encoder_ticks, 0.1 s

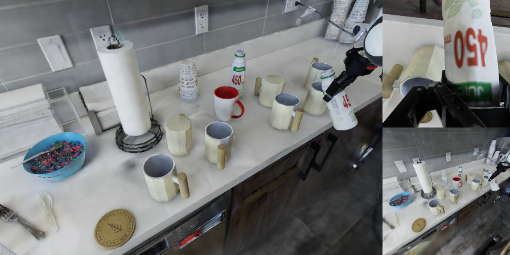R joints -14 -13 -7 -148 2 153 -29, 473 -180 129, 29 -8 -95, -8 99 -10, 57. Camera 187 505 521, 67 -36 -65, -51 -86 -5
1884,1902,1968,368,2069,3783,1720,57

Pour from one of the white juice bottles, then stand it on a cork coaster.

1945,1912,1943,391,2129,3757,1555,18
